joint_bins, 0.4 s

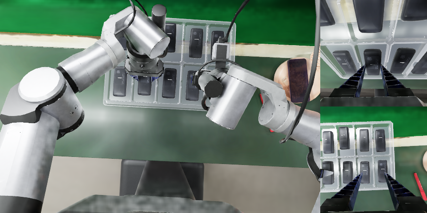R joints -44 -46 53 -118 -35 89 -18, 361 -149 103, 38 -1 -93, -3 -100 0, 67. L joints -69 18 -67 -49 75 83 46, 356 65 28, -20 2 -98, -2 -100 -2, 47. Camera 218 5 854, 5 0 -100, 5 -100 0

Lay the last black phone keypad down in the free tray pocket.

128 128 128 128 128 128 128 167 129 128 128 127 127 127 128 152
